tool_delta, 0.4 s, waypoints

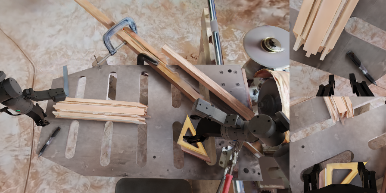R 130 718 207, -62 74 26, 40 0 92, 72. L -427 780 264, 2 100 0, 46 0 -89, 29. Camera 863, -4 91 42, 100 4 0

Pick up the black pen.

R500500500 L491538494500498473501
